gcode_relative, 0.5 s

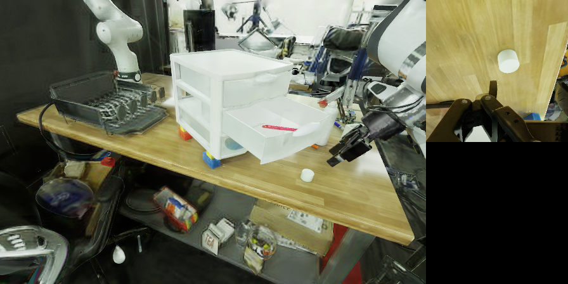R 435 23 101, 36 36 -86, -52 84 13, 64. Camera 177 527 438, 75 -39 -54, -45 -89 2

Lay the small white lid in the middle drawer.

G91 G1 X4.3 Y4.4 Z-10.1 A0.0 B0.1 C0.1 S63.3
